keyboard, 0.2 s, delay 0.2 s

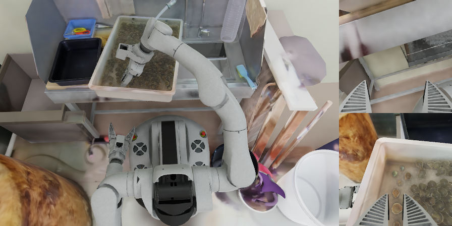R -227 820 609, -53 84 -9, -2 10 100, 30. L -267 1063 480, -5 36 93, 96 28 -6, 119. Camera 1710, 0 88 47, 100 0 0

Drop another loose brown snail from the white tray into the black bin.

R> a1 z4
